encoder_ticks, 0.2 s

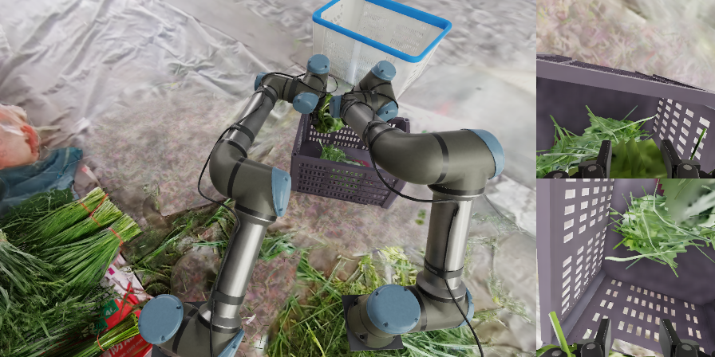R joints -86 -126 -78 -51 106 97, 772 -306 317, 21 28 -94, -98 5 -21, 45. L joints -114 -149 -32 -78 90 -111, 772 -193 325, 19 -5 -98, 98 -5 20, 44. Camera -144 24 1237, 56 -1 -83, -4 -100 -1
1070,609,1159,1472,3259,3157,45,745,351,1686,1163,3073,785,44

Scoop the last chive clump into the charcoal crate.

1065,594,1163,1469,3268,3140,44,741,342,1684,1174,3075,771,44
